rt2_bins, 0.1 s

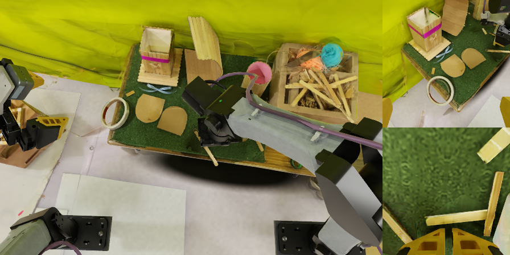R 247 -60 12, 5 3 -100, 9 -100 -2, 2. L 249 268 247, 49 -64 -59, -79 -61 1, 93. Camera 61 -14 710, 29 3 -96, 2 -100 -2

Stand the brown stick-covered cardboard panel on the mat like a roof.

0 133 127 128 130 127 130 251 128 128 128 128 128 128 0
